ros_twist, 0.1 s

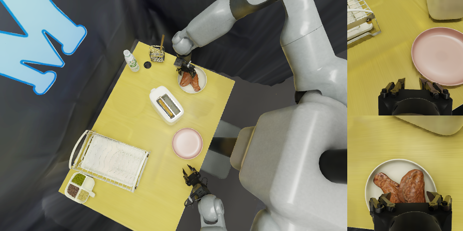R 447 -314 79, -20 3 -98, 98 1 -20, 85. L 217 233 81, 46 -22 -86, -46 -89 -1, 35. Camera 364 87 953, 6 -14 -99, -91 -41 0

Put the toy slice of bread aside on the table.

right_twist: {linear: {x: 0.001, y: 0.072, z: 0.172}, angular: {x: 0.23, y: 0.08, z: 0.51}}
right_gripper: {position: 0.086}
left_twist: {linear: {x: 0.000, y: 0.000, z: 0.000}, angular: {x: 0.00, y: 0.00, z: 0.00}}
left_gripper: {position: 0.036}
